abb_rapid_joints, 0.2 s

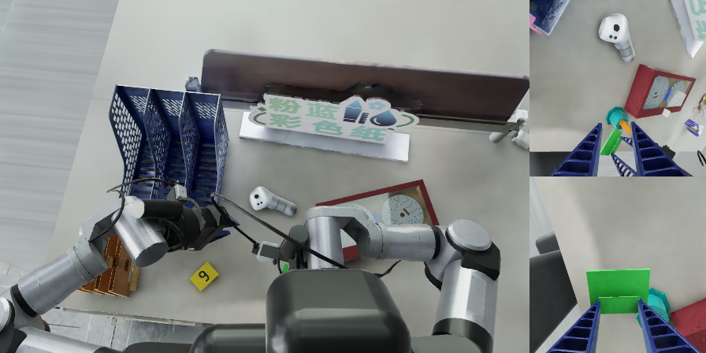R joints -58 -35 61 -122 -66 92 -70, 207 -20 120, -11 21 -97, 93 -32 -17, 40. L joints -27 76 -29 -130 83 55 6, 314 126 203, 23 -53 -82, 48 -67 57, 32. Camera 71 49 1255, 33 0 -94, -2 -100 0
T_ROB_R: MoveAbsJ [-57.9,-35.3,61.1,-121.7,-66.1,92.4,-69.6], vmax, fine, tool0;
T_ROB_R: g_MoveTo 39.6;
T_ROB_L: MoveAbsJ [-27.4,76.3,-29.1,-130.1,83.0,54.9,5.6], vmax, fine, tool0;
T_ROB_L: g_MoveTo 32.1;

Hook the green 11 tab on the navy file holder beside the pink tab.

T_ROB_R: MoveAbsJ [-55.4,-39.0,54.6,-119.4,-72.3,89.8,-60.3], vmax, fine, tool0;
T_ROB_R: g_MoveTo 32.8;
T_ROB_L: MoveAbsJ [-21.6,74.5,-28.0,-133.6,79.5,47.9,15.4], vmax, fine, tool0;
T_ROB_L: g_MoveTo 32.8;
